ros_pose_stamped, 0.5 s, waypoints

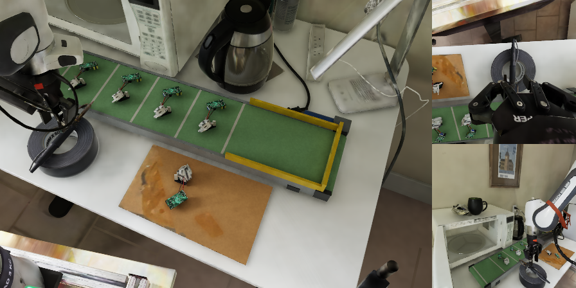R 344 46 113, -17 4 -99, 25 97 0, 46. Camera -52 -413 818, 51 12 -85, 23 -97 0
pose: {position: {x: 0.3444, y: 0.0461, z: 0.1129}, orientation: {x: -0.126, y: -0.988, z: -0.011, w: 0.086}}
gripper: {position: 0.0463}

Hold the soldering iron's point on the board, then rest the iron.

pose: {position: {x: 0.3372, y: 0.0476, z: 0.0643}, orientation: {x: -0.124, y: -0.989, z: -0.011, w: 0.084}}
gripper: {position: 0.0462}
